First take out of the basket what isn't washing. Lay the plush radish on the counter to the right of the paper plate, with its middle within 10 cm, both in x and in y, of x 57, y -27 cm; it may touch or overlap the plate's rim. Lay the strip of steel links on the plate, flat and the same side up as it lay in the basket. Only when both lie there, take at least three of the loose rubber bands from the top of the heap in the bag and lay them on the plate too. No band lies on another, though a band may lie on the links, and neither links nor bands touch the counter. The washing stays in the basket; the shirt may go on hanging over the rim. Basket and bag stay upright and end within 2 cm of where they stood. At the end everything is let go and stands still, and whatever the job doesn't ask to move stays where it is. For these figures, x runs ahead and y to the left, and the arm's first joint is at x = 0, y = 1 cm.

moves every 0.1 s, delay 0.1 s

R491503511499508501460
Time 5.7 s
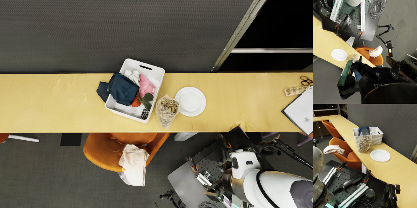C573 R552673232478598501433486427088e658624154

R483507523497516502460
R475510534496523503460
R470512540495526503465
R466512541495528503475
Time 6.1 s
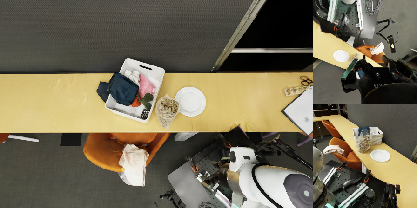C573 R549675237476597503424483437060e654621156

R465510541494528503486
R464509540494528504500
R464508541494528504500
R464507541494529504500
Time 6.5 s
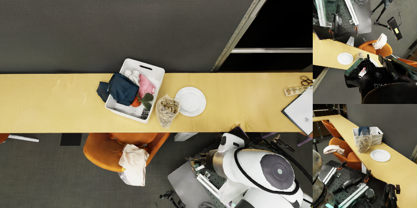C573 R541679249475597506411479461040e644615161

R464507541494529504500
R464507541494529504500
R464508541494528504500
R464508541494528505500
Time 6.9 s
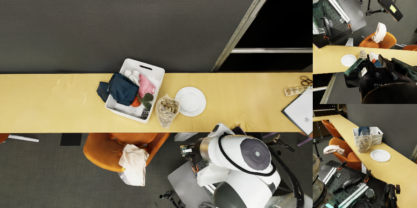C573 R532682260474596509404475488040e634611169

R464508542494528505500
R464508542495528504500
R465508542495528504500
R465509544495528503500
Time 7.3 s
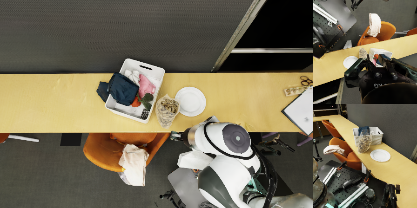C573 R524685270472595511405471513040e626609177

R466509545495529503500
R466510545495528503500
R466511546495528504500
R473508534496520503500
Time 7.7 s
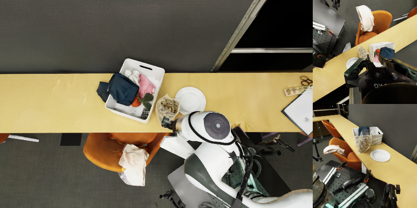C573 R515689283473595515415469543040e618608190

R474509534496520503500
R474510535496522503500
R472512539496526503500
R470516541496527504500
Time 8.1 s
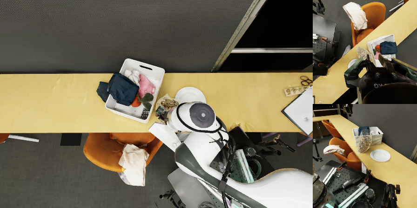C573 R509693292474595517427469561040e612610202

R469519541496528504500
R469522540495528504500
R470523538495528504500
R470524537495528505500
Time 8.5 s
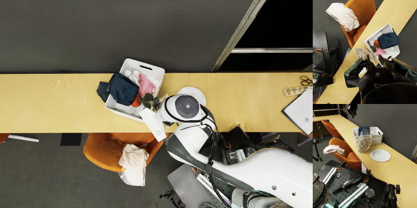C573 R502699302477595520447470580040e607614214

R472526536496528505500
R474527536496529504500
R474529536496529504500
R474531536496528504500
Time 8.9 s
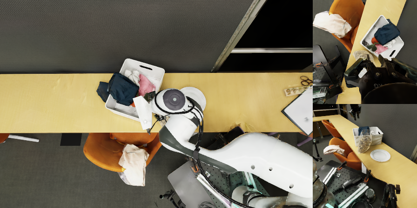C573 R496708311479595522473473592040e601620225

R475533536496527504500
R476534536497525503500
R479528531498521502500
R481525528498520502500
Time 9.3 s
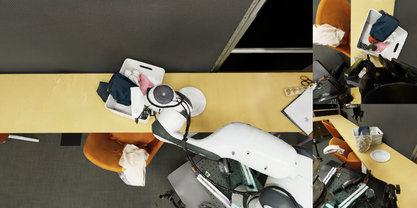C573 R491718320482596522498477597040e594628233

R484521523498518502500
R487517520499517502500
R490513516499514501500
R492511513499513500500e480515499
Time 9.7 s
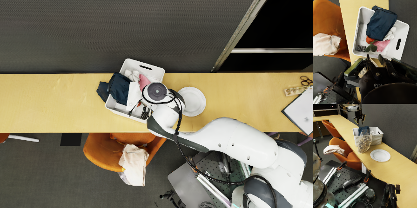C573 R487726326483596523515480597040e588634237

R494509511499511500500e480512496
R494508507499511500500
R493506504498510501500
R494506504498510501500
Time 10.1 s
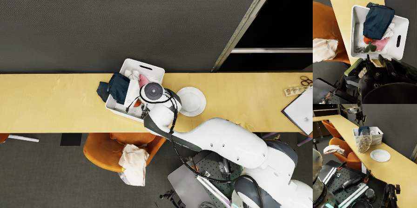C573 R486729329485596524524480595040e584638237

R496506504497509502500
R497506504497509501500e485508493
R497504503498507501500e486506493
R496501501499504501500
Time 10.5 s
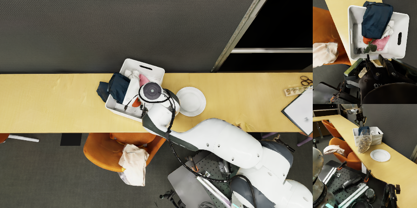C573 R486732330486596524533481593040e581640237

R495498499
R497497500
R498497501
R498497501
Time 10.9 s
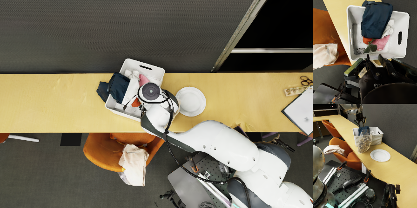C573 R485732330487596524534481592040e579640236

R498498500
R498499499
hold
hold
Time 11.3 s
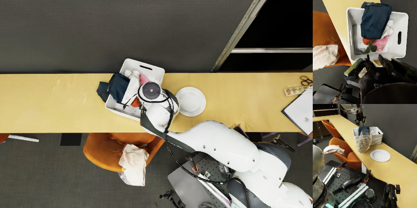C573 R485732330486596524536482592040e579640236

hold
hold
hold
hold
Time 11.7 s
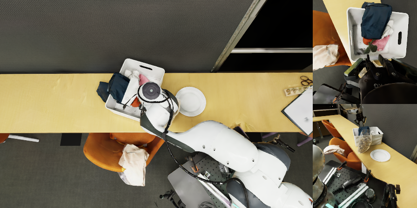C573 R484732330486596524535482592040e579641236

hold
R498514504
R495528507500500499500
R492541511500499498500
R492535511e480526503
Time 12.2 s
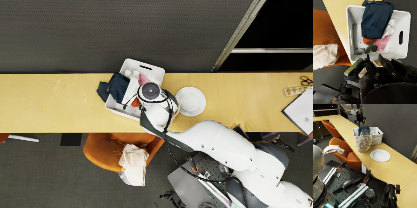C573 R485734330486596524535482592040e578641236

R490537514e477530502
R487537515
R484540516503499500500
R487531514503499500500
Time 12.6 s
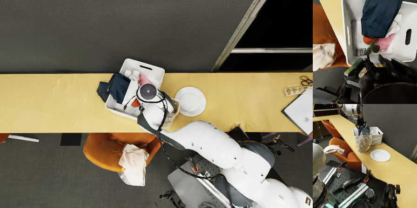C573 R483747332489597522534483593040e572650238

R488534516503499500500
R488536517503499501500e483540504
R487541519503500501500e482546504
R488532516503500501500
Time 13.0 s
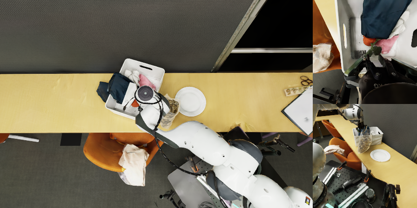C573 R481758335490597522533482593040e568660240

R487535516504499500500
R487535516504499500500
R489535517503499501500
R491532516
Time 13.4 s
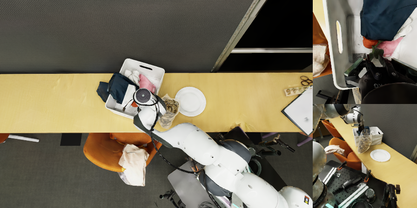C573 R478768337491597524531480593040e565671240

R493528516e497545506
R496522515e498541506
R497518514
R497512509
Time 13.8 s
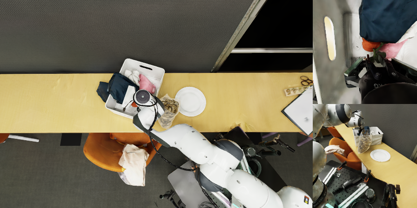C573 R477777340490596524531480593040e563681242

R498510508
R499509507
R501509508
R502510509
